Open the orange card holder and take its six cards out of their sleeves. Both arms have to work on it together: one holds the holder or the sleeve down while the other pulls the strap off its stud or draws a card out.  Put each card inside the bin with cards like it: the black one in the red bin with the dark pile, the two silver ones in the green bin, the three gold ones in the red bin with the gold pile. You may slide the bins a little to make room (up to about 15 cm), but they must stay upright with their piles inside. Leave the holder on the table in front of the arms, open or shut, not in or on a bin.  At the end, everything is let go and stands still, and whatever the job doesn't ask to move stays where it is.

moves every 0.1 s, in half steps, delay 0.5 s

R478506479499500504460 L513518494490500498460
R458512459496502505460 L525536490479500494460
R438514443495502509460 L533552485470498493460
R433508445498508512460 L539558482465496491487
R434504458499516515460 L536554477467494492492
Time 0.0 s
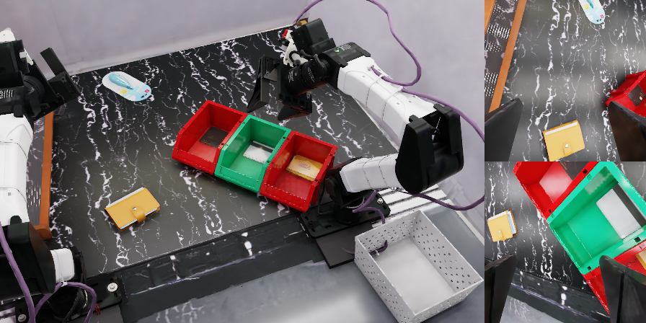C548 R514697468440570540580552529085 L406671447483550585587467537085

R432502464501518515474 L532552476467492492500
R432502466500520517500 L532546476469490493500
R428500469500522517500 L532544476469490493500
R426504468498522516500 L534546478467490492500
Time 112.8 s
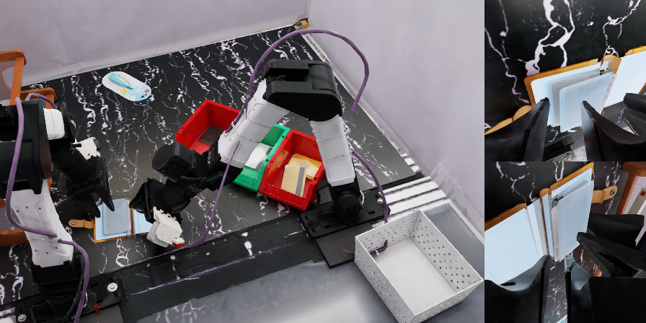C548 R440734425424563484438423487015 L424739430533594506592466520031

L509526499
R496508499 L509526499
R492514499 L509526499
R490516498 L509526499
R486514497 L509526499
R484508496 L509526499
R480504497 L509526499
R482504497 L509526499
R487502500 L509526499
R492498499 L509526499
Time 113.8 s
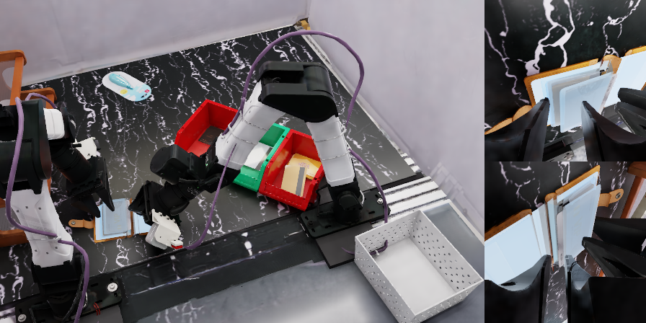C548 R440737425426565484436424487015 L424739430533594506592466521031

R496496500 L509526499
R496494500 L509526499
R497496501 L509526499
R497496501 L509526499
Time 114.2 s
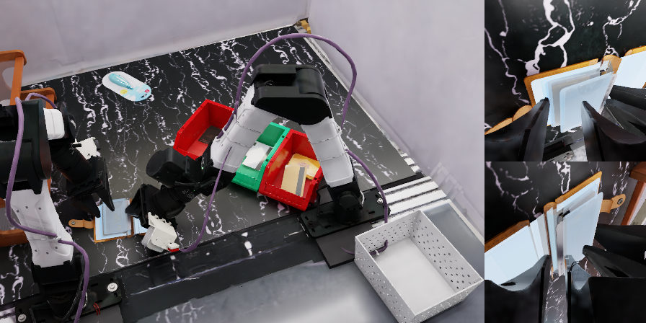C548 R437739425425565483437424487015 L424739430533594506592466521031

R497496501 L509526499
L509526499
L509526499
L509526499
R499500502502502501495 L509526499
R499502502502502501495 L509526499
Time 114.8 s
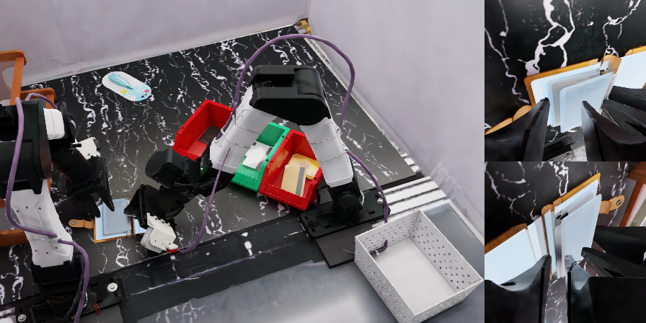C548 R437738424425564483437423487015 L424739430533594506592466521031

R499502502502502501494 L509526499
R499500502502500501495 L509526499
R499498502501500503495 L509526499
R497496501 L509526499
R497494501 L509526499
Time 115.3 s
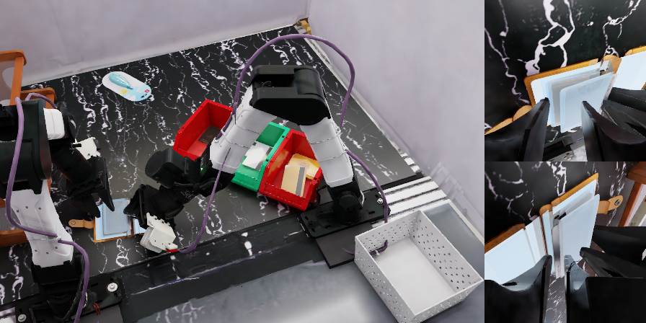C548 R437738424425564483437423487010 L424739430533594506592466521031

R497494501 L509526499
R497496501 L509526499
R497496501501500503506 L509526499
R497496501 L509526499
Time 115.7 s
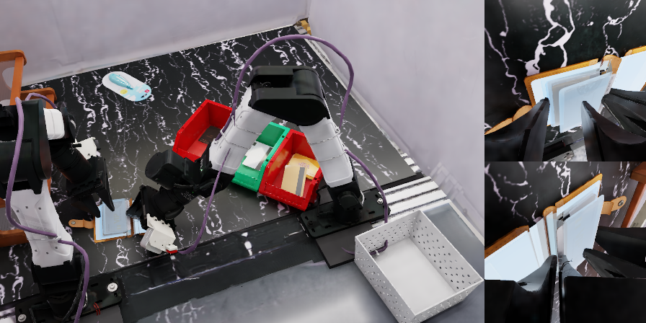C548 R437739424425564484437423487003 L424739430533594506592466521031

R497496501 L509526499
R498496499 L509526499
R498496499 L509526499
R498496499 L509526499
R498496499 L509526499
R498496499 L509526499
R498496499 L509526499
R498496499 L509526499
L509526499
R498496499 L509526499
R498496499 L509526499
L509526499
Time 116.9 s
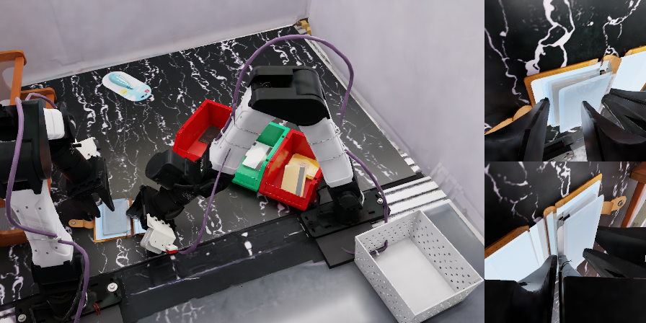C548 R437739424425564484437423487003 L424739430533594506592466521031

L509526499
L509526499
L509526499
L509526499
L509526499
L509526499
R506498502 L509526499
R511498504 L509526499
R512498502 L509526499
R518498504 L509526499
R521498506 L509526499
R527498508 L509526499
R527498508 L509526499
R525498507500500494500 L509526499
R522498504499500491500 L509526499
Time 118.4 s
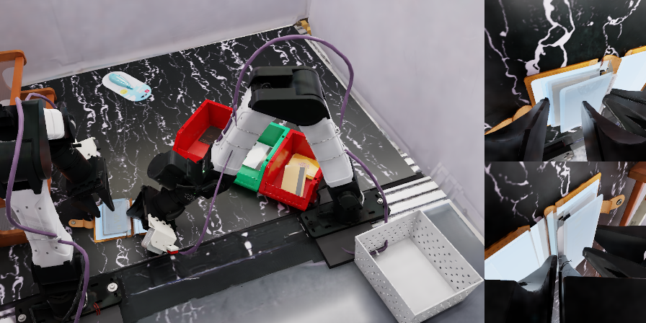C548 R437739424424562484439422487003 L424739430533594506592466521031

R520500503499500491500 L509526499
R520500503499500491506 L509526499
R520500503499500491500 L509526499
R518500503499500491500 L509526499
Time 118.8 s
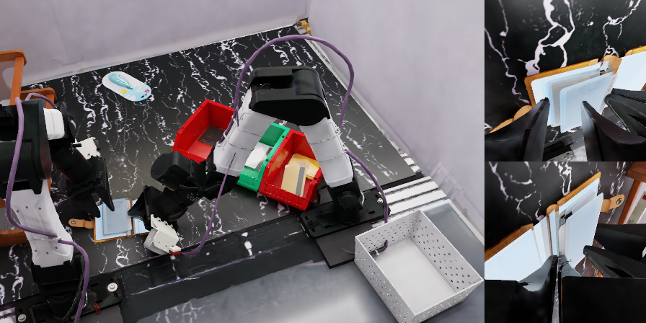C548 R438739424423561484440421487002 L424739430533594506592466521031

R520518503498500489500 L509526499
R525540503500500483500 L509526499
R500500500500500500500 L509526499
R500500500500500500500 L509526499
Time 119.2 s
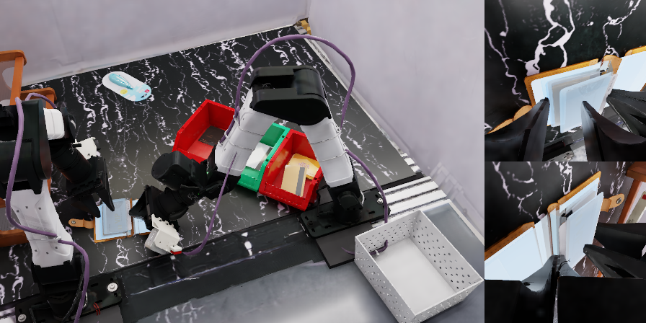C548 R438737424422560484441420486000 L424739430533594506592466521031

R494492500 L509526499
R494492500 L509526499
R507482503498500506515 L509526499
R521472506497500507515 L509526499
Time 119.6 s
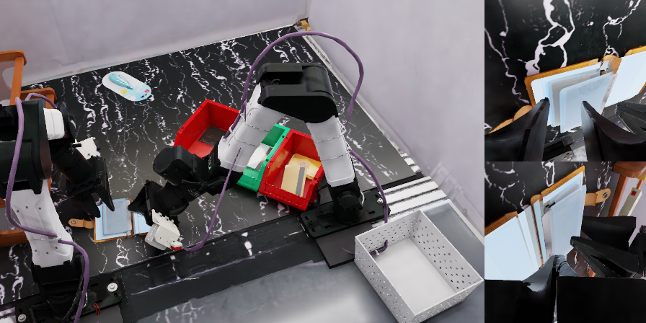C548 R439735425422560484442420486000 L424739430533594506592466521031

R533462508497500509512 L509526499
R531450507495500513500 L509526499
R506466500496498511500 L509526499
R487486495497498509500 L509526499
R475504493495498507500 L509526499
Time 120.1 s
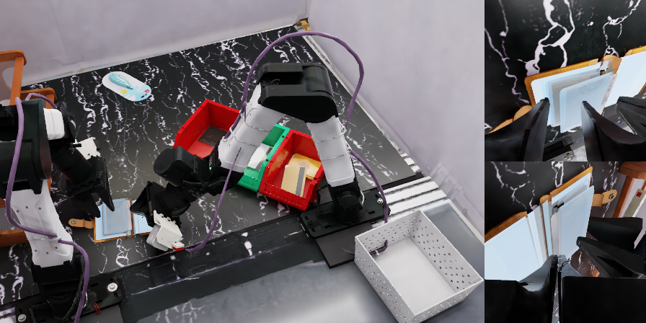C548 R441736425423561484440421486015 L424739430533594506592466521031

R475508493498500506500 L509526499
R473512492 L509526499
R470510493 L509526499
R464508493498500506500 L509526499
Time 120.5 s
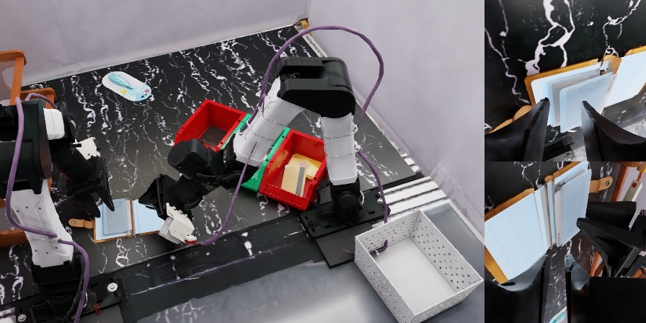C548 R446731426421559484443419487015 L424739430533594506592466521031

R460506492497500507500 L509526499
R460502492497500507500 L509526499
R465498491497500507500 L509526499
R470494493497500507500 L509526499
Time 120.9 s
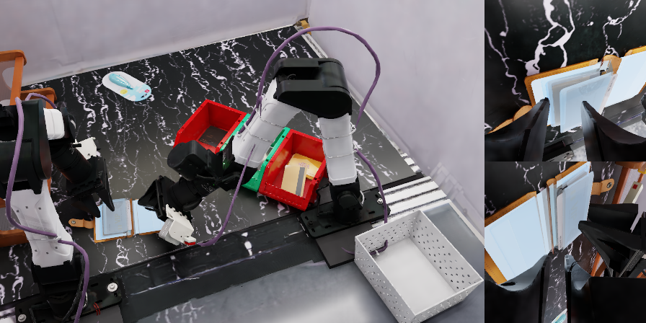C548 R446733426421559483442419487015 L424739430533594506592466521031

R473492492497500507500 L509526499
R475494493497500507500 L509526499
R475494493497500507500 L509526499
R479494494498500506500 L509526499
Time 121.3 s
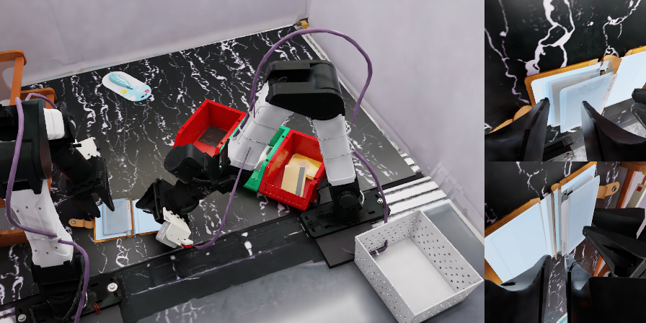C548 R444735426421559483442420487015 L424739430533594506592466521031

R485496494 L509526499
R493496495 L509526499
R497500497 L509526499
L509526499
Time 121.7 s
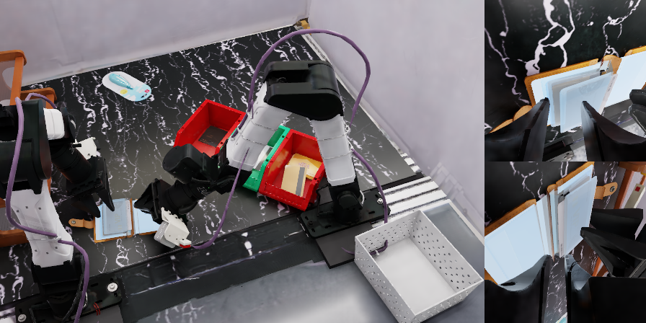C548 R442735426421558483443419487015 L424739430533594506592466521031

R503504499 L509526499
L509526499
L509526499
L509526499
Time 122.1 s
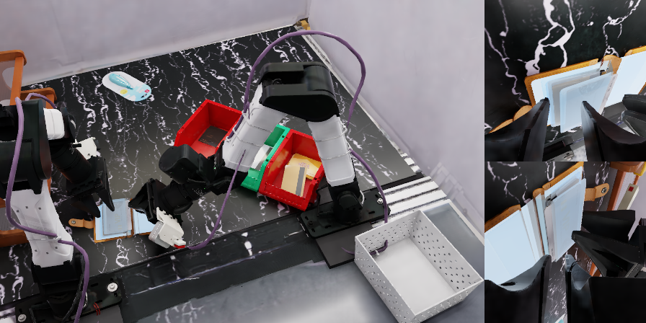C548 R440734425419556483445417488015 L424739430533594506592466521031

L509526499
R500506500 L509526499
R499510502 L509526499
R497514501 L509526499
R496516500 L509526499
R494508500 L509526499
R494500500 L509526499
R494492500 L509526499
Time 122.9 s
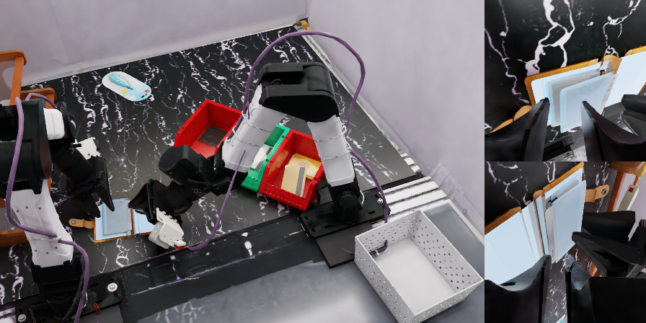C548 R440734425419557483445417488015 L424739430533594506592466521031

R494490500 L509526499
R494492500 L509526499
R496494500 L509526499
R498496499 L509526499
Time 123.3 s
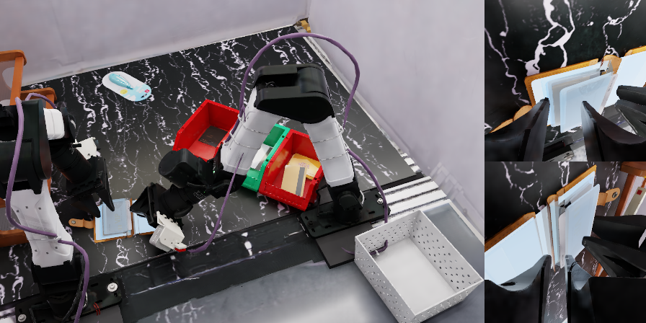C548 R440737425420558483443419488015 L424739430533594506592466521031

R500498500 L509526499
L509526499
R498504499 L509526499
R496510500 L509526499
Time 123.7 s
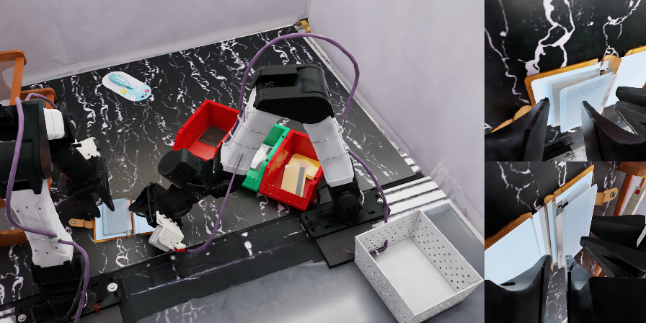C548 R440736425420557483444418488015 L424739430533594506592466521031

R492510499 L509526499
R492512499 L509526499
R492510499 L509526499
R492508499 L509526499
R494506500 L509526499
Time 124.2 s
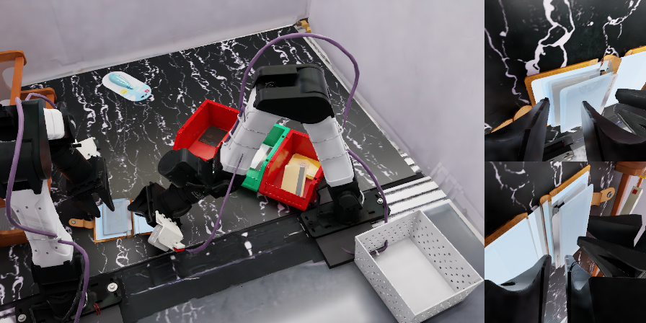C548 R439736425419556483445417488015 L424739430533594506592466521031

R496506500 L509526499
R500504500 L509526499
L509526499
R500504500 L509526499
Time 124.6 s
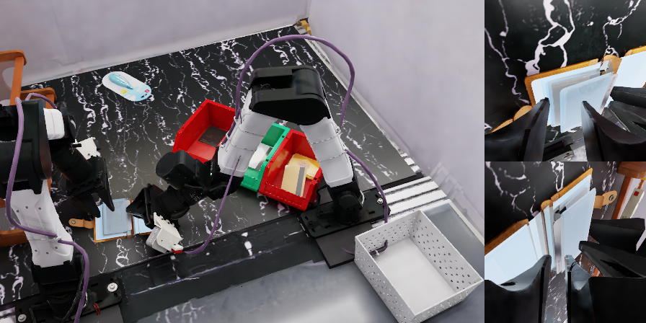C548 R438738425419556483445417488015 L424739430533594506592466521031

R501504503 L509526499
R501504503 L509526499
R501504503 L509526499
L509526499
L509526499
L509526499
L509526499
